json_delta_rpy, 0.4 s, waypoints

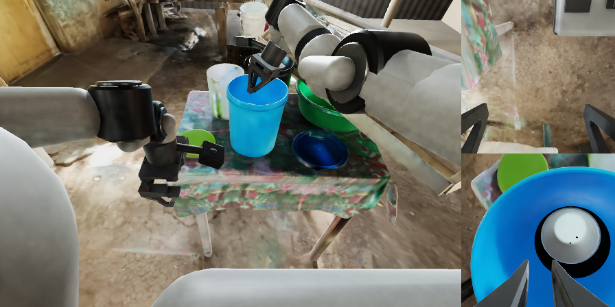R 654 -3 216, -2 43 -90, 80 -54 -27, 20. L 349 180 171, 1 0 -100, -100 0 -1, 89. Base. Camera 66 60 558, 69 0 -72, 0 -100 0

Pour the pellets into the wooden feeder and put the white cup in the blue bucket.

{"right": {"position": {"x": 1.0, "y": 0.3, "z": 81.5}, "rotation": {"roll": -0.2, "pitch": -1.6, "yaw": -0.1}, "grip": 0.83}, "left": {"position": {"x": -2.2, "y": 0.5, "z": -2.7}, "rotation": {"roll": -0.1, "pitch": 0.3, "yaw": 0.1}}}
